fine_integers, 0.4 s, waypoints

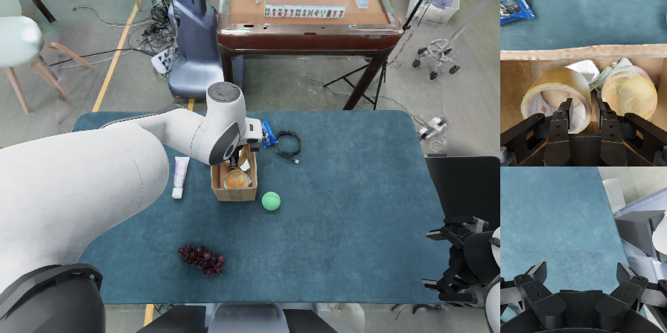R 300 -373 307, -2 3 -100, -93 37 2, 85. L 608 46 84, -1 0 -100, -100 -10 1, 28. Camera 293 -19 765, 39 1 -92, 3 -100 0
30017,-37340,30671,-17591,26005,470,8497,60820,4560,8404,23261,-21068,-67,2836

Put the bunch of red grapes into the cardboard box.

30026,-37339,30672,-17588,26003,472,8500,59947,4759,19507,23241,-21054,-135,3247
